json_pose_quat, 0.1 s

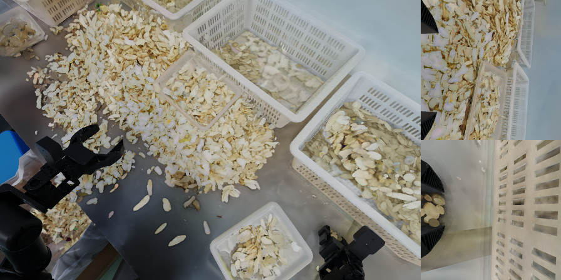R 461 -523 15, 54 -20 -82, -35 -94 0, 44. L 471 227 186, 95 -14 -29, -14 -99 2, 94. Camera 312 -155 815, 36 15 -92, 38 -93 0
{"right": {"position": [0.461, -0.523, 0.015], "rotation": [0.053, 0.939, -0.168, 0.297], "gripper": 0.044}, "left": {"position": [0.471, 0.227, 0.186], "rotation": [0.052, 0.801, -0.051, 0.594], "gripper": 0.094}}

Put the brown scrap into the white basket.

{"right": {"gripper": 0.041}}
